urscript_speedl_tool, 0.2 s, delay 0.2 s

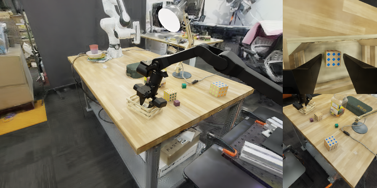R 11 440 640, -33 94 -6, -67 -18 72, 45. Camera 471, -1 49 87, 100 1 0

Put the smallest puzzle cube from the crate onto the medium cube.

speedl(in_tool([0.000, 0.000, 0.000, 0.00, 0.00, 0.00]), a=5)
rq_move(127)
